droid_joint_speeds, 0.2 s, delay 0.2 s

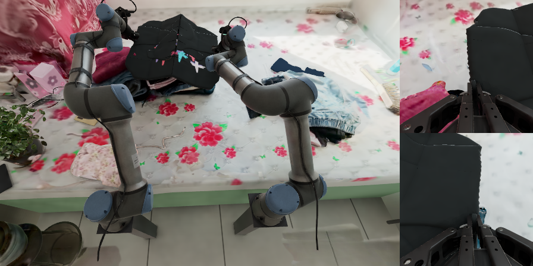R joints -70 -133 -59 -37 89 18, 915 -184 251, 62 21 -76, 8 -98 -20, 10. L joints -80 -136 -41 -57 77 10, 949 336 333, 61 -13 -78, -12 -99 7, 9. Camera -186 -26 992, 55 -2 -84, -4 -100 0

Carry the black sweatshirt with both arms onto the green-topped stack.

[0.00, -0.01, 0.01, 0.00, 0.00, 0.00, 1.00, 0.00, -0.01, 0.02, -0.02, 0.00, 0.00, 1.00]
